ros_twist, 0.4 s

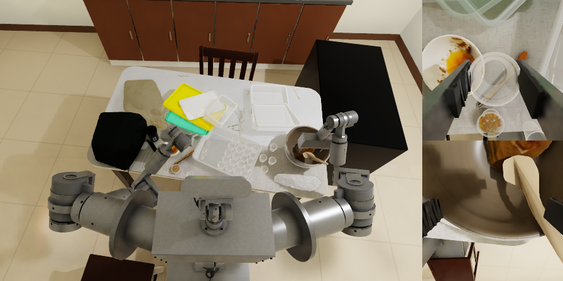R 416 -527 171, 0 0 -100, 0 -100 0, 96. L 478 174 117, 27 -5 -96, -18 -98 0, 40. Camera -197 24 1382, 48 -1 -87, 1 -100 2

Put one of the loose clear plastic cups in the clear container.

right_twist: {linear: {x: 0.000, y: 0.000, z: 0.000}, angular: {x: 0.00, y: 0.00, z: 0.00}}
right_gripper: {position: 0.096}
left_twist: {linear: {x: -0.024, y: -0.164, z: 0.001}, angular: {x: 0.01, y: 0.01, z: -1.19}}
left_gripper: {position: 0.038}
